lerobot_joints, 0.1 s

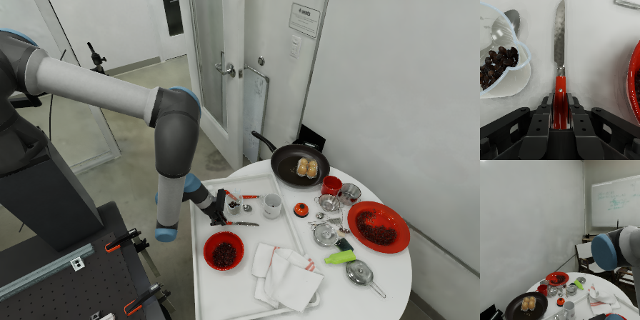R joints -213 24 81 -219 -93 7, 470 -166 31, 32 -28 -91, -65 -76 1, 14. Camera 175 -684 1019, 42 56 -71, 80 -60 0
{"j1.pos": -213.1, "j2.pos": 23.6, "j3.pos": 80.7, "j4.pos": -219.1, "j5.pos": -93.3, "j6.pos": 6.7, "grip.pos": 16}

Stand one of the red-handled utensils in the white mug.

{"j1.pos": -213.2, "j2.pos": 20.2, "j3.pos": 85.3, "j4.pos": -219.7, "j5.pos": -93.1, "j6.pos": 5.3, "grip.pos": 0}
